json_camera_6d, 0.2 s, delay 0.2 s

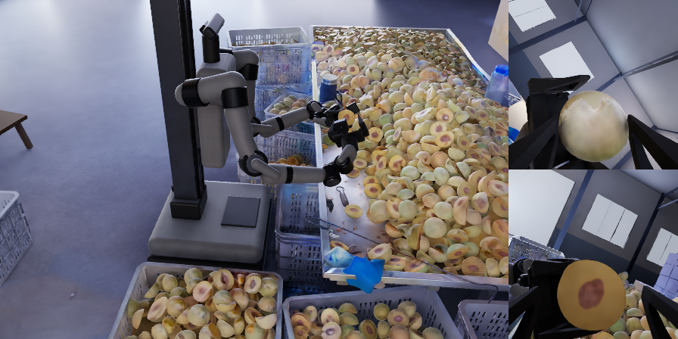R 341 -183 1651, 1 -84 54, 89 -23 -39, 89. L 344 -195 1676, 26 1 -97, -51 -85 -14, 59. Base. Camera 1461, 0 -83 -56
{"right": {"position": [0.341, -0.183, 1.651], "rotation": [-0.455, -0.484, -0.748, 0.891, -0.234, -0.390], "gripper": 0.089}, "left": {"position": [0.344, -0.195, 1.676], "rotation": [0.823, -0.527, 0.214, -0.508, -0.850, -0.139], "gripper": 0.059}, "base": [0.000, 0.000, 0.000]}

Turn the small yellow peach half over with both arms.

{"right": {"position": [0.341, -0.189, 1.655], "rotation": [-0.459, -0.486, -0.744, 0.888, -0.237, -0.393], "gripper": 0.090}, "left": {"position": [0.344, -0.195, 1.676], "rotation": [0.823, -0.526, 0.214, -0.507, -0.850, -0.140], "gripper": 0.057}, "base": [0.000, 0.000, -0.001]}
